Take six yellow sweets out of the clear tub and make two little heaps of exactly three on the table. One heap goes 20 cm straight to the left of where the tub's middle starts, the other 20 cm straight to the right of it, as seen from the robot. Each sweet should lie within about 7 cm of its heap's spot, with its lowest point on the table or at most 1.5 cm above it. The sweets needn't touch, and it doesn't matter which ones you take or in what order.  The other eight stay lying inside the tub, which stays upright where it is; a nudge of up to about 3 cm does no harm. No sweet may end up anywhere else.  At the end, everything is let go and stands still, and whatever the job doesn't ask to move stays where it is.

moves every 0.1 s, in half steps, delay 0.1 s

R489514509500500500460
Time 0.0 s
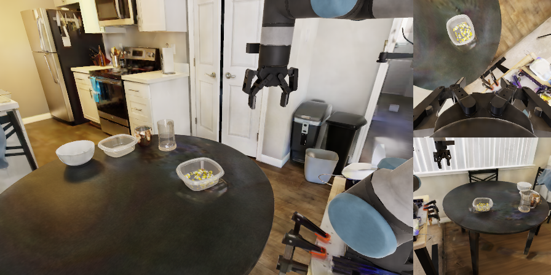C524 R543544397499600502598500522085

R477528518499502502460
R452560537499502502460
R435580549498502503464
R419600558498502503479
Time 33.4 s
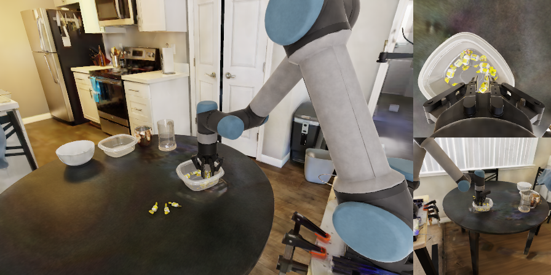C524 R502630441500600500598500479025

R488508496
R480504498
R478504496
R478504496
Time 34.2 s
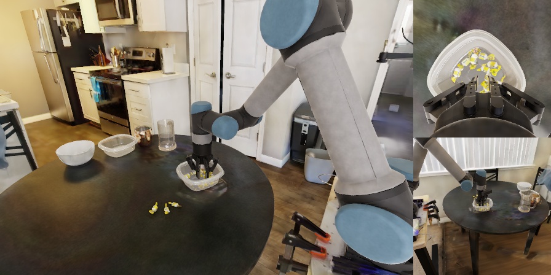C524 R497627441501600500598499479025

R491442471500498500506
R493464475502500501506
R497484488
R498498496
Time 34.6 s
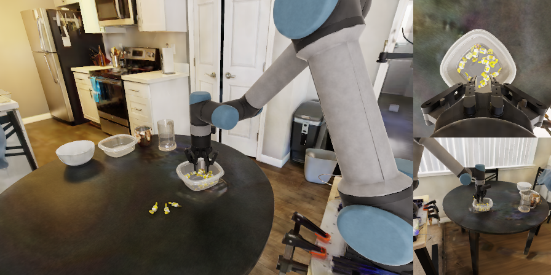C524 R496620438500600500598500479031

hold
hold
hold
hold
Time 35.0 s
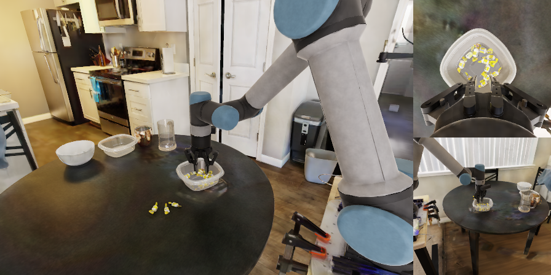C524 R496620437500600500598500479032

hold
R504506505494526491490
R507512510491554481490
R513530519489570477491
R518544520491564479500
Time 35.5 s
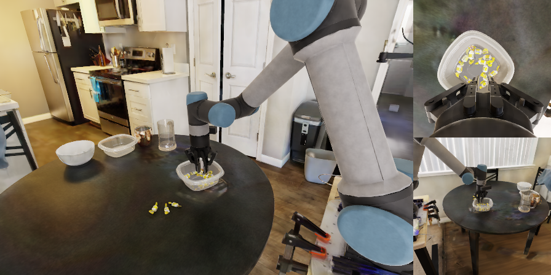C524 R497621439508600495589490455022

R515548513494538488500
R511540505497516493500
R507530500
R506524502
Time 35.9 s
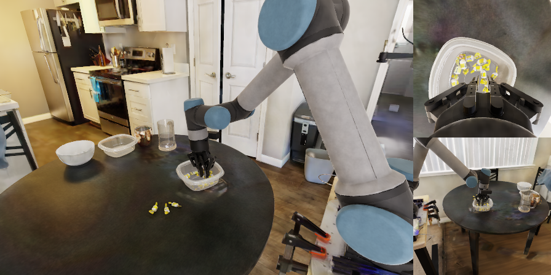C524 R499628440512599491579485441022

R506522499
R506522499
R504516501505500506500
R502512504510500514500
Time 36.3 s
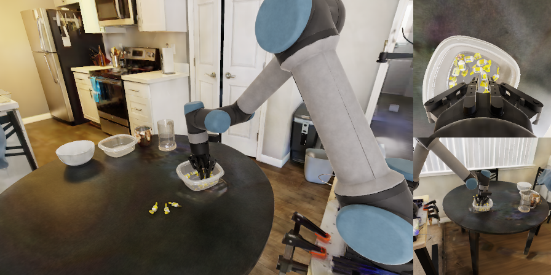C524 R499631440512599492579486441022

R499508504513500519500
R499506504513500519500
R500504503509500511500
R503502502
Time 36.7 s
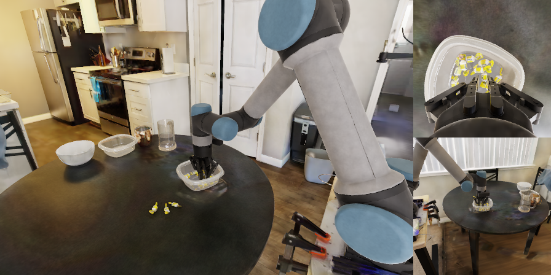C524 R498632441500600500580500441022

R503502502500500500495
R503502502500500500495
R503502502500500500490
R502502501498500499495
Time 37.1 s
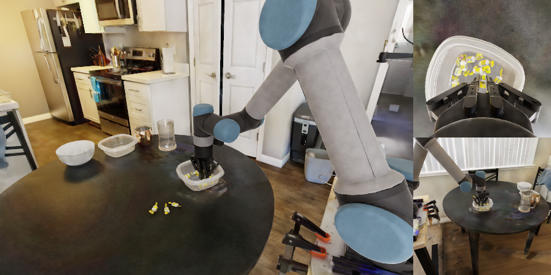C524 R498632441500600500580500441016

R502500501500500500484
R502500501500500500488
R502500501500500500488
R500500500498500499488
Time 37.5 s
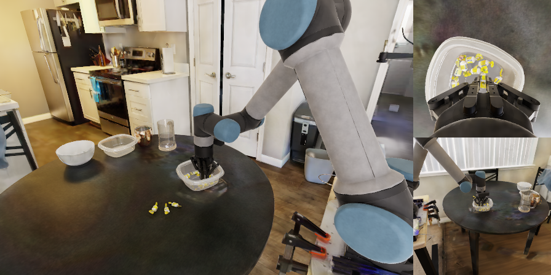C524 R499632441500600500580500441013

hold
hold
R500490500
R500480500
R500454500
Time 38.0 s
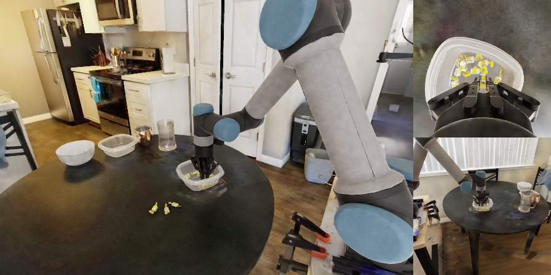C524 R499630441501600499580499441013

R499436502
R499412502
R498402503
R498416503
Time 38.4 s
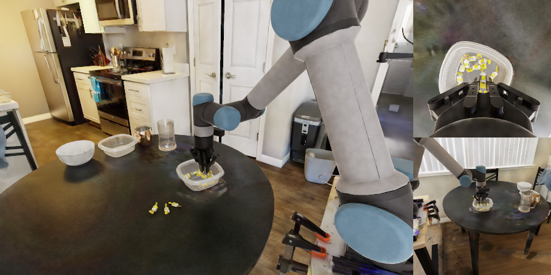C524 R499617441501600499580499441013

R498440503
R499472502
R499484502
R499494502
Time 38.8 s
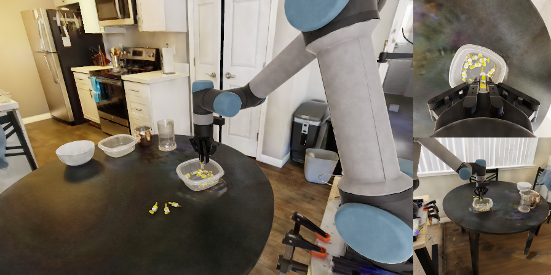C524 R499610441501600499580499441013

R499494502
R499496502
R499496502
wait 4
R510500514
R519500531
R543500567
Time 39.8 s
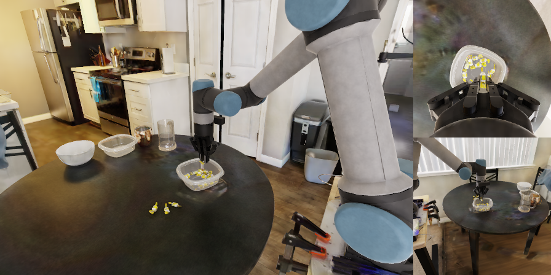C524 R500610444500600500580499441013

R558504591
R572506613
R574508617
R579512620
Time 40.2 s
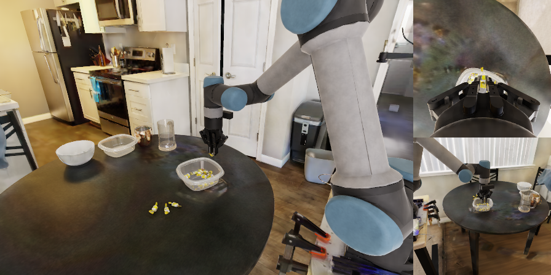C524 R511609462500600500580500441013

R577516619
R567554599
R552588582
R530608541
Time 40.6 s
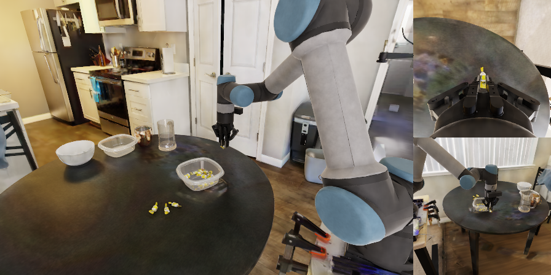C524 R524617482500600500580500441013

R512600518
R501572498
R500548497
R502524494
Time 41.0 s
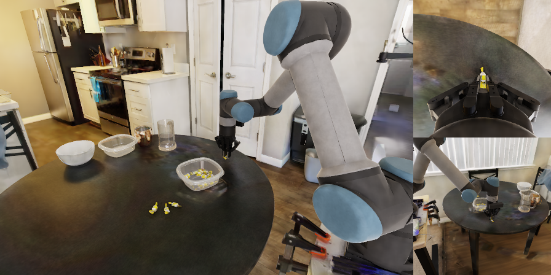C524 R525630484500600500580500441013

R502518494
R502512494500500500514
R501510496500500500510
R501508496498500499510
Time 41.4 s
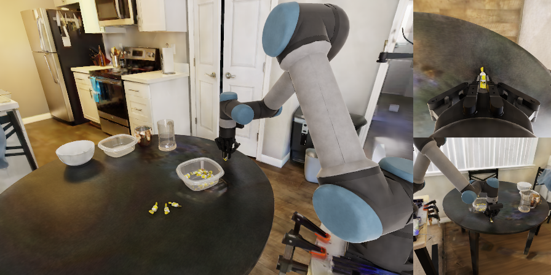C524 R525631484500600501580500441021

R501506496
R501506496
R500506497
R500504497
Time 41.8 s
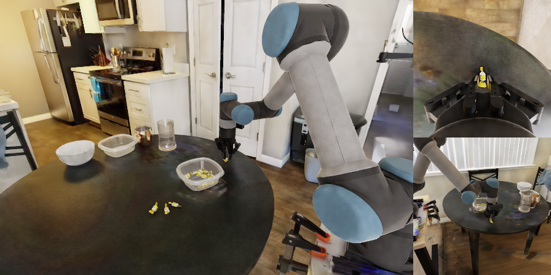C524 R525631484500600500580500441023

hold
hold
hold
R500480500
R500462500
